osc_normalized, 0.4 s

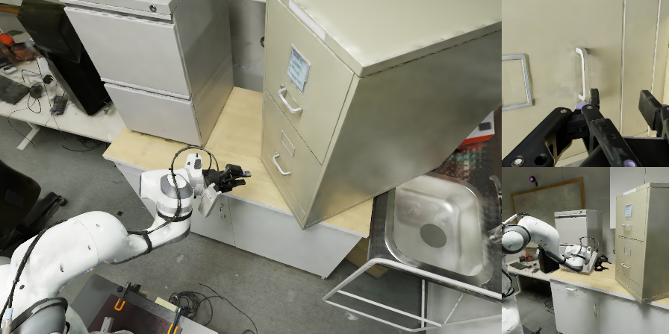R 640 -220 245, 63 -65 -42, -28 32 -91, 45. Camera 168 -448 1099, 51 22 -83, 39 -92 -1

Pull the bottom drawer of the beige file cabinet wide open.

[0.064, -0.047, 0.032, -0.069, -0.030, 0.041, 0.00]
